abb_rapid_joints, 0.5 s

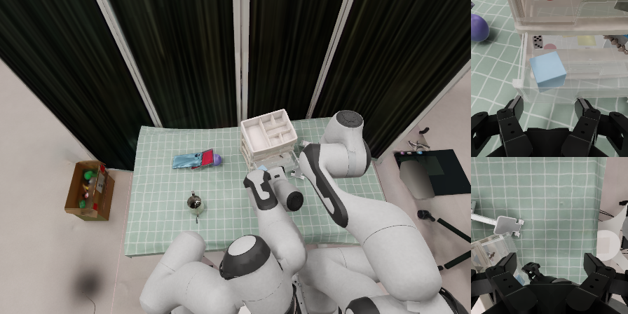R joints 1 -41 -1 -153 -1 113 45, 337 -250 311, 2 0 -100, -100 -1 -2, 85. L joints 60 -43 -113 -144 6 171 -131, 413 -75 83, 61 21 -77, 30 -95 -2, 65. Camera -114 50 1233, 49 1 -87, -2 -100 -2
T_ROB_R: MoveAbsJ [1.0,-40.8,-0.7,-152.7,-0.6,113.2,45.1], vmax, fine, tool0;
T_ROB_R: g_MoveTo 84.9;
T_ROB_L: MoveAbsJ [60.3,-42.7,-113.2,-144.2,6.1,171.2,-130.6], vmax, fine, tool0;
T_ROB_L: g_MoveTo 65.0;

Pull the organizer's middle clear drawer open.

T_ROB_L: MoveAbsJ [50.6,-42.5,-111.0,-147.7,3.9,169.2,-134.1], vmax, fine, tool0;
T_ROB_L: g_MoveTo 55.2;
